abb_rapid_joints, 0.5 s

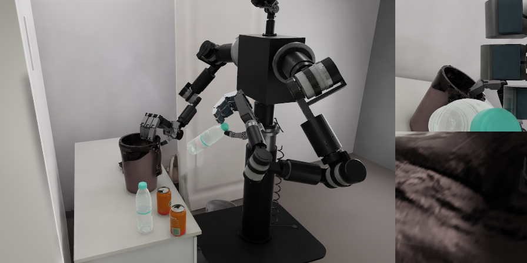R joints 115 -51 -144 -55 40 -66 8, 485 -157 233, 36 48 -80, -91 0 -41, 13, tips -113 -68 129, -102 -103 127, -66 -105 120, -46 -126 113. L joints -55 -54 -123 123 -149 -84 -45, 289 205 417, 69 -42 -59, 25 -62 74, 19, tips -112 67 130, -106 109 127, -68 109 121, -46 127 114. Torso joints 70. Base. Camera 789 1320 842, -31 -89 -34, -94 33 0
T_ROB_R: MoveAbsJ [114.6,-50.7,-144.0,-55.0,40.4,-66.2,7.9], vmax, fine, tool0;
T_ROB_R: g_MoveTo 12.5;
T_ROB_R: Set_thumb [-113.2,-67.8,128.6];
T_ROB_R: Set_index [-102.0,-103.0,127.3];
T_ROB_R: Set_middle [-66.3,-105.3,120.0];
T_ROB_R: Set_ring [-46.1,-126.2,113.1];
T_ROB_L: MoveAbsJ [-55.3,-54.3,-123.2,123.0,-149.4,-83.7,-44.7], vmax, fine, tool0;
T_ROB_L: g_MoveTo 19.1;
T_ROB_L: Set_thumb [-111.5,66.5,130.3];
T_ROB_L: Set_index [-106.0,108.9,127.0];
T_ROB_L: Set_middle [-67.8,108.6,121.2];
T_ROB_L: Set_ring [-45.9,127.3,113.8];
Set_torso [69.7];
Set_base [0.0,0.0,0.0];

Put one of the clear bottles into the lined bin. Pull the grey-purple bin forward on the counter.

T_ROB_R: MoveAbsJ [114.0,-50.8,-144.7,-60.0,35.8,-63.2,-0.9], vmax, fine, tool0;
T_ROB_R: g_MoveTo 11.0;
T_ROB_R: Set_thumb [-113.5,-67.8,128.5];
T_ROB_R: Set_index [-102.0,-103.0,127.0];
T_ROB_R: Set_middle [-66.9,-106.0,120.3];
T_ROB_R: Set_ring [-45.9,-126.0,113.3];
T_ROB_L: MoveAbsJ [-57.4,-57.1,-121.4,120.0,-146.2,-86.8,-44.0], vmax, fine, tool0;
T_ROB_L: g_MoveTo 18.3;
T_ROB_L: Set_thumb [-111.9,65.8,130.8];
T_ROB_L: Set_index [-105.9,108.9,127.0];
T_ROB_L: Set_middle [-67.9,108.8,121.4];
T_ROB_L: Set_ring [-46.1,127.8,114.1];
Set_base [-0.1,0.0,0.0];
